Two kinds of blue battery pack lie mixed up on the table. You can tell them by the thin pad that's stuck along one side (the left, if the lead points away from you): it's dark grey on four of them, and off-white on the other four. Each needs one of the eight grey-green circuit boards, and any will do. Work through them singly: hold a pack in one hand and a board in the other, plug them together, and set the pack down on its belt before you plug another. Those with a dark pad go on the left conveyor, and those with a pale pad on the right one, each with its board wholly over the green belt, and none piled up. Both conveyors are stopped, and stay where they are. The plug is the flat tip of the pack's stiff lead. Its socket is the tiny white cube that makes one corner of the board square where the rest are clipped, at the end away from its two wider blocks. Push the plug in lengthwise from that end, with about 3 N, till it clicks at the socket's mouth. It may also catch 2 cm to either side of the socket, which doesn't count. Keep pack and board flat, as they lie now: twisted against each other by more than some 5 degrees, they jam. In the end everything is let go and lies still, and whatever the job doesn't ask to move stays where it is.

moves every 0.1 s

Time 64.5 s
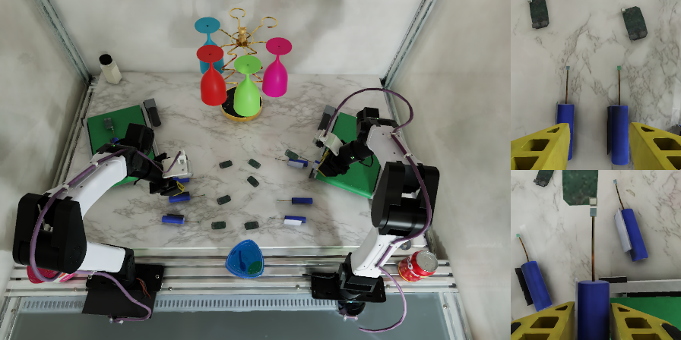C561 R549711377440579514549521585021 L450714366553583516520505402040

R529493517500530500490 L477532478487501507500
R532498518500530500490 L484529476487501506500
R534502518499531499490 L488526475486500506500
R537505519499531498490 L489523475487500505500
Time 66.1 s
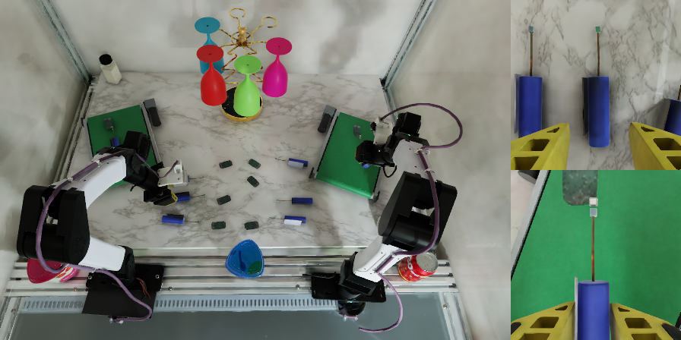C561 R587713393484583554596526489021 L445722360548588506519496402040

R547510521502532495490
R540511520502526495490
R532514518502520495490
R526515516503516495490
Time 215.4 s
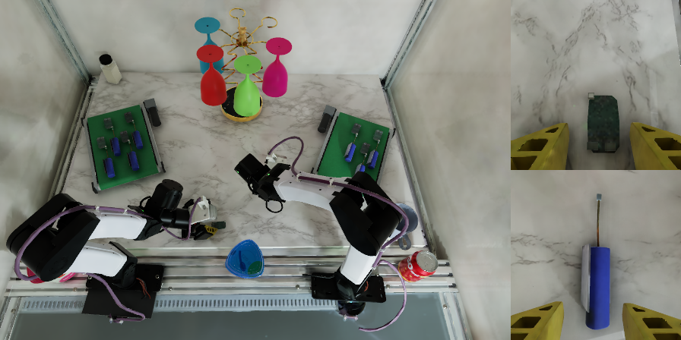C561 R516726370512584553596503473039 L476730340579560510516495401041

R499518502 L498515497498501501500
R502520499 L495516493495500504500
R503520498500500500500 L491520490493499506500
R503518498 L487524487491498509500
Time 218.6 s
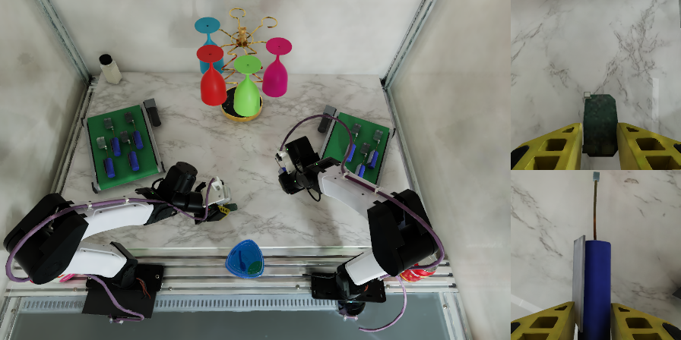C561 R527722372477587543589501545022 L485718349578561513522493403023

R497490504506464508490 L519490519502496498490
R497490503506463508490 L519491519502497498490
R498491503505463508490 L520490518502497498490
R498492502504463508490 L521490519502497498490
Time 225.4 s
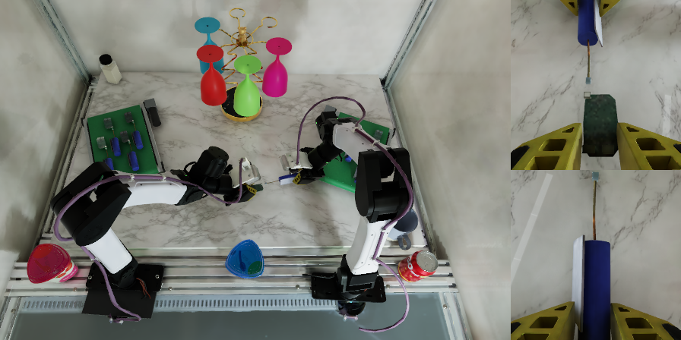C561 R530721369442580485474499597022 L503716363577560520530494405023

R493498498 L501497501
R493498499 L501497502
R493498499 L501497502
R493498499 L501497502
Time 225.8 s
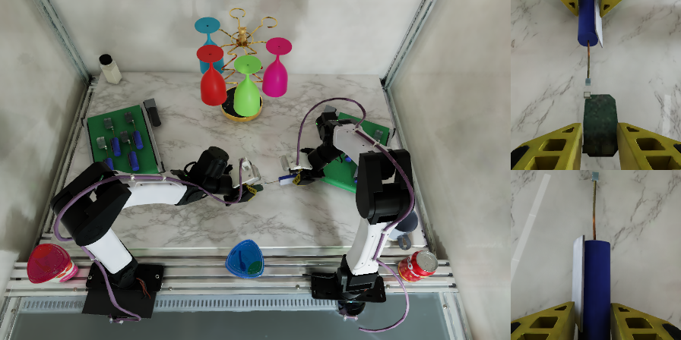C561 R530721368441580487475498597022 L504716363577560520530494405023

R493498499 L501497502
R493498499 L501497502
R494498500 L501497502
R494498500 L501497501
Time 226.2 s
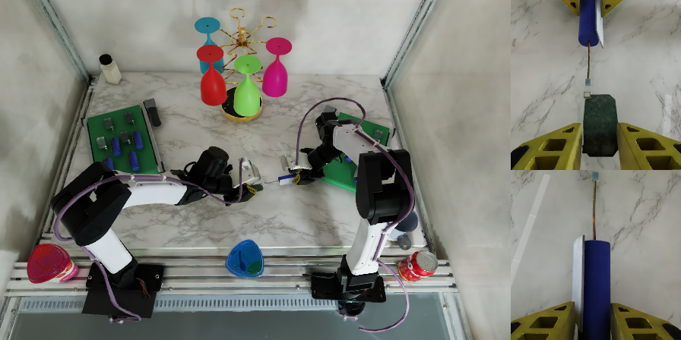C561 R530721368441580487476498597022 L503716363577560521530494405023

R494498500 L501497501
R495498499 L501497501
R489496497499499504490 L506490502503502496490
R484494494498498507490 L511483503505503494490
R479492491497497509490 L517476504507504491490
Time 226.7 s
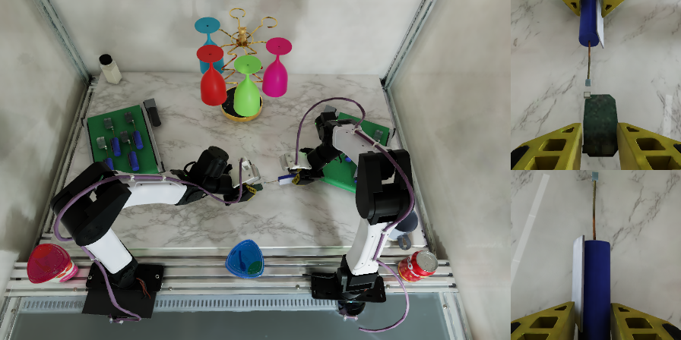C561 R530721368441580487477498597022 L503716364577560521530494405023

R474491488496496511490 L521471505508505489490
R473490488496496512490 L523468505509505488490
R470489486495496513490 L526464506510506486490
R468487485495495514490 L528460507511506485490
R466487484494495515490 L530457507512507484490
R465485483494495516490 L532454507513507483490
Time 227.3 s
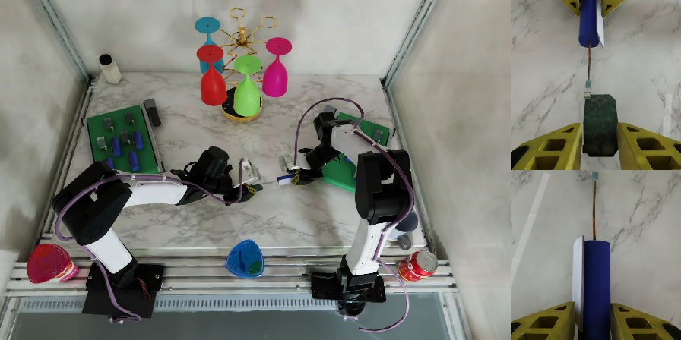C561 R529722368442580487477499597022 L503717364577561521530494405023

R463485483494495517490 L533451508514507482490
R464484482494494518490 L534449508513507481490
R462483481493494519490 L536447508514508480490
R461483481493494519490 L536445508514508480490
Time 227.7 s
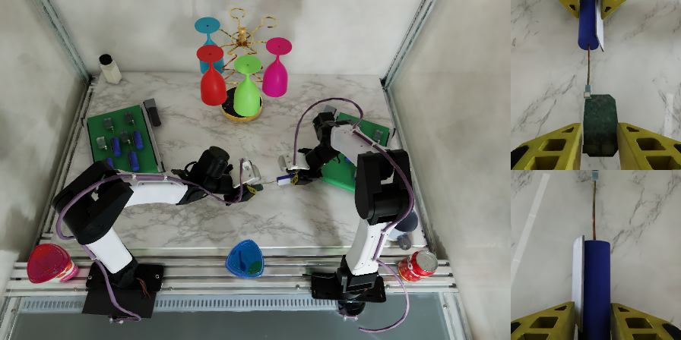C561 R529722368442580487477499597022 L504717364577561520530495405023

R461483481493494519490 L536445508514508480490
R461482480493494519490 L536445508514507480490
R461482480493494519490 L536445508514507480490
R461482480493494520490 L535444508514507479490
R461482480493494520490 L535444508514507479490
R461482480493494520490 L535444508514507480490
R461482480493494520490 L535444508514507480490
R461482480493494520490 L535444507514507479490
R471486485494495515490 L527457505511505484490
R481489490496497511490 L517469503507503489490
R485491492497497509490 L513475502505502491490
R495495497498499505490 L504487500502501495490
R504498502500500501490 L496500498498499500490
R504498501 L496499498
R503498501 L497499498499499500518
R503498501 L497499497499499500518
R503498501 L497499498499499500515
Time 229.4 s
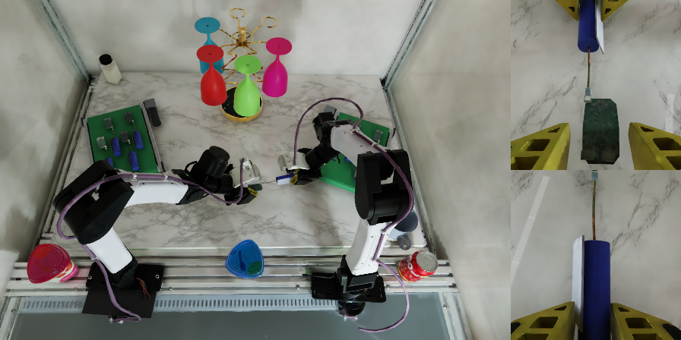C561 R528721368440579487476498597022 L504717364577560521529495405039

R505499501 L496500497
R507500501 L492493496
R507500502 L489485495
R514500503 L483473493
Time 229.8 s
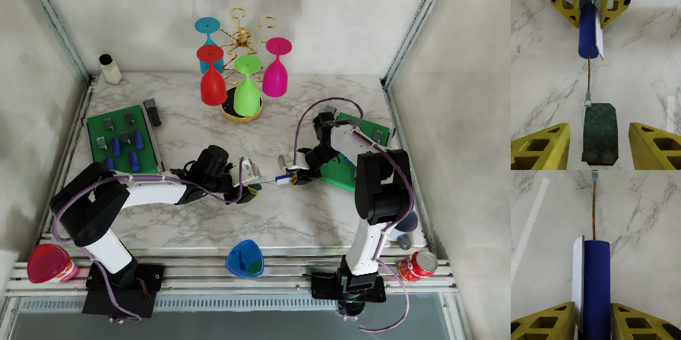C561 R528721368440579487476498597022 L504713364578559521529496404040

R520500504 L478467491497500501500
R519500505 L481478492496500502500
R523497508500506499490 L477487493496500503500
R526496509499511499490 L472496490496500504500
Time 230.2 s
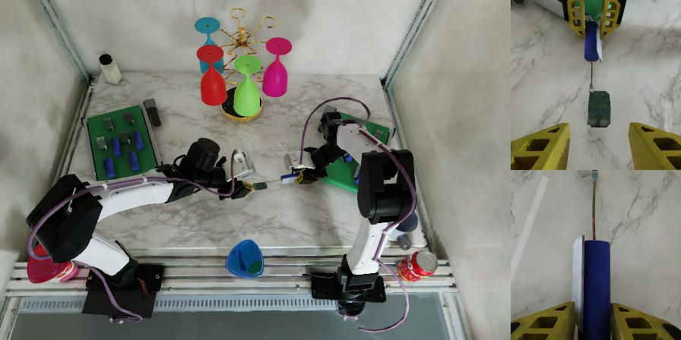C561 R532721369440579488477498597022 L501704363580556522529496404040

R525494509499518498490 L468497488496500505500
R521491507498524498490 L467497487497501504500
R514490504498527498490 L472505485496501505500
R512492506498529498490 L476514485494501506500
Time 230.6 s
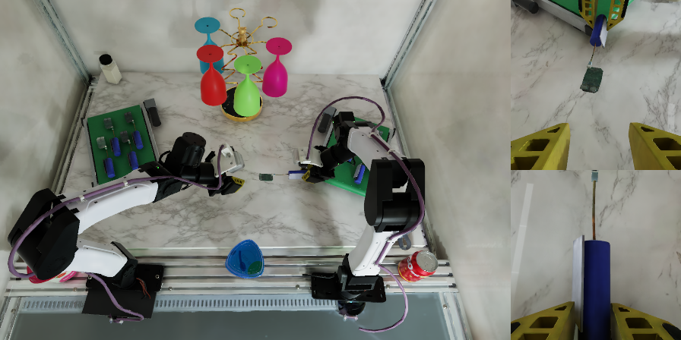C561 R537717370438579499497499600022 L494696362581554524530498405040

R513495510499531498490 L482520485493501506500
R514496513499533498490 L485520488494501506500
R516496514500533497490 L487519489495501506500
R516495516500534496490 L488517490495501505500
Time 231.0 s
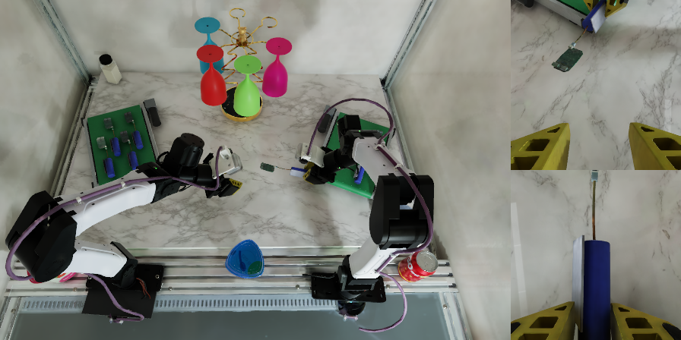C561 R538714370439579511521502598022 L493697361580556523529497404040

R517495517500534496490 L488516491495500505500
R517495518501534496490 L488515492495500504500
R517496517501534496490 L490513493496500504500
R518496517502534496490 L494509495498500503500
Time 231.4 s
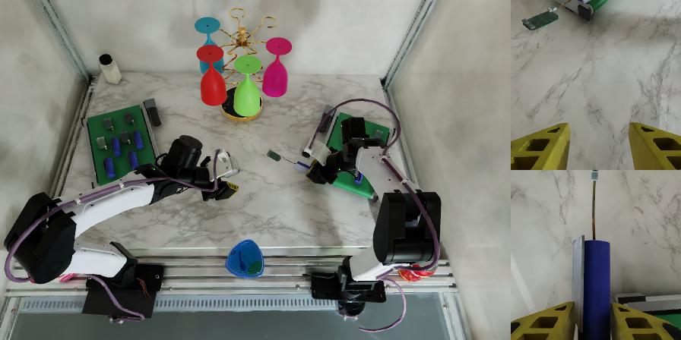C561 R541711372447580527552505586022 L490700360578559521529494405040

R519498519502534496490 L497504497
R520500520503534495490 L499501499
R521501521503534495490
R522502520503534495490
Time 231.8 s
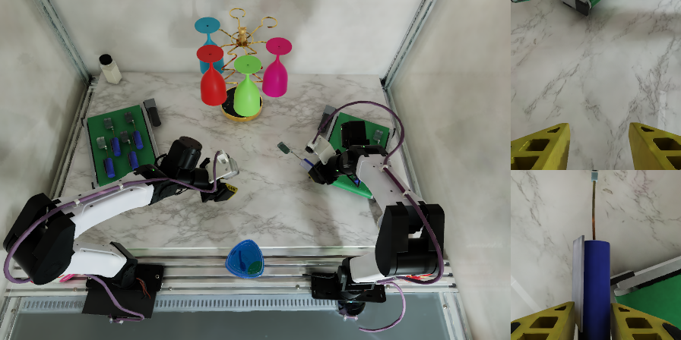C561 R544711374457582537571506570022 L489701359578560520529494404040

R523500521504534495490
R524499522505535495490
R524499522506535495490
R525498522506535495490
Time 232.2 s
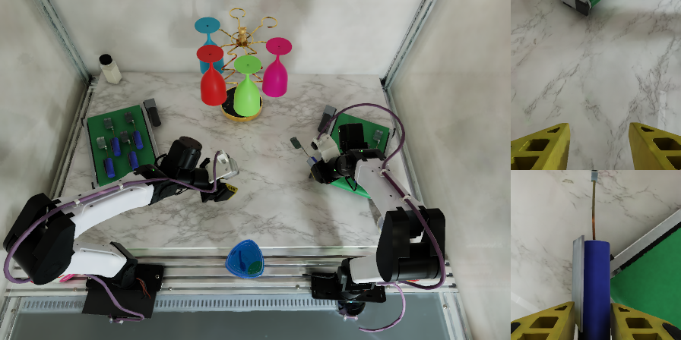C561 R549713376470585544588506547022 L489701359578560520529494404040

R525497522507535495490
R526496522507535494490
R526496522507535494490
R527496521507535494490
